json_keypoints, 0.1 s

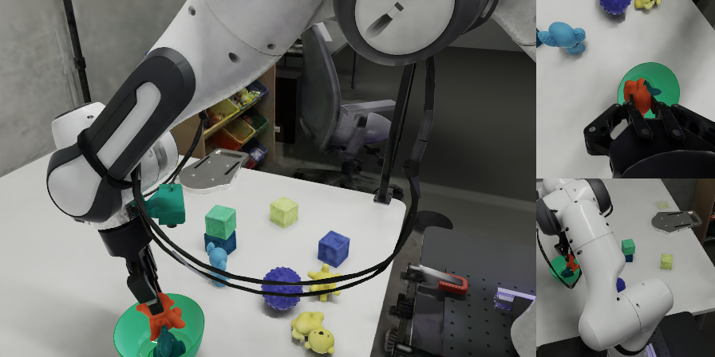R 615 98 110, -28 3 -96, -57 80 19, 34. Camera 242 506 644, 33 -81 -49, -93 -38 0
{"arm": {"points": [649.3, 94.7, 225.1, 630.8, 76.4, 104.9, 600.1, 119.6, 115.1]}}

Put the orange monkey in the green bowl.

{"arm": {"points": [654.0, 95.0, 221.3, 627.6, 91.4, 103.9, 615.7, 107.3, 107.8]}}
